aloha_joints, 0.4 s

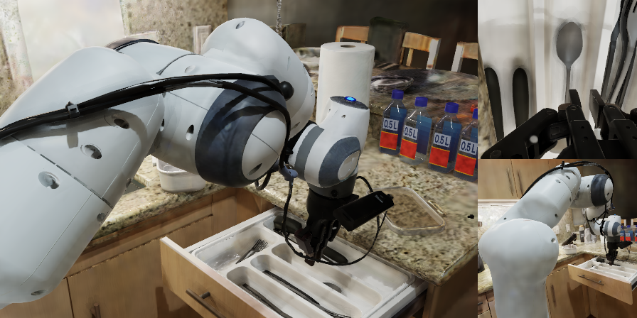R joints 0 51 12 -79 -1 129 -78, 721 134 -43, -2 14 -99, -100 5 3, 13. Camera -6 -350 553, 66 63 -40, 69 -72 0
[-0.004, 0.888, 0.201, -1.377, -0.016, 2.258, -1.363, 0.16]

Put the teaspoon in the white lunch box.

[-0.003, 0.931, 0.198, -1.325, -0.014, 2.280, -1.367, 0.16]
